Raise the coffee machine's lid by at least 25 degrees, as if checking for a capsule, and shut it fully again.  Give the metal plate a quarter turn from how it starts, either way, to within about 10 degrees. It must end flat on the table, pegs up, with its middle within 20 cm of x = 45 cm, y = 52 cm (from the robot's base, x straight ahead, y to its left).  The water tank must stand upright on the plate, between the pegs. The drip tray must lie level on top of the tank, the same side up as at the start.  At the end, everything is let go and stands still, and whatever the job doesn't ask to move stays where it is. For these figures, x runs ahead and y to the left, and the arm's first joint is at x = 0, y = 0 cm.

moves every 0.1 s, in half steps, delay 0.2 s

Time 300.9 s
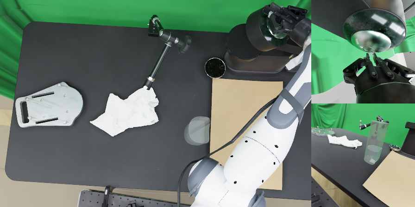C581 R585746367446541574416480450017e544730227

R496498500
R496498500
R496498500500498500525
R496498500500498500525
R496498500500498500524
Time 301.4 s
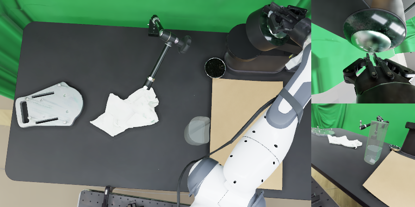C581 R585746367446541574416480450017e543730227

R496512497498498501517
R496524497496498502509
R498526496
R496526497
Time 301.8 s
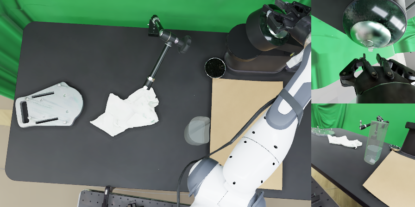C581 R585742367447540575416482449041e543730227

R496520497
R496512497
R496504497
R496498497
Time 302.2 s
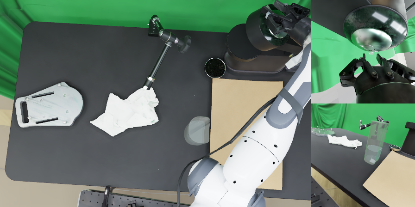C581 R585745367447540574416481450042e543730227

R496498497
R496496497
R485516501500500491500
R474536502500502482500
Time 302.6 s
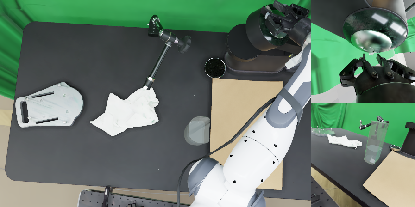C581 R584746367446540574416480449042e543730227

R463554503498502474500
R456564502497504468500
R455570496495504464500
R456574488497506463500
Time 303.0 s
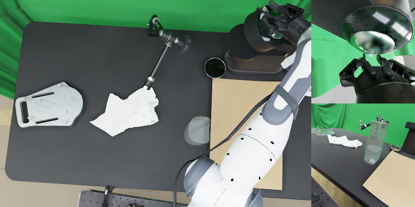C581 R581750369448543574416486448042e540727228

R463580480497506463500
R468584476496504462500
R473584473495504462500
R479580472494504465500
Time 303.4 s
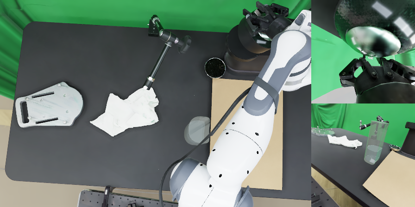C581 R573758372455550574414500449042e531718228

R488564472495504471500
R495554471496504475500
R500546473497504477500
R503542474496504479500
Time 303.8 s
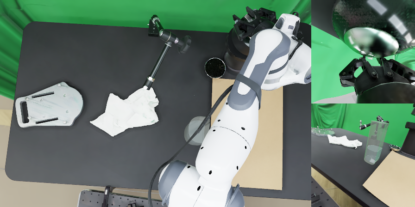C581 R568768371463556574415511449042e524714228

R504538476497504481500
R506532477496504484500
R506530477496504484500
R507528479495504485500
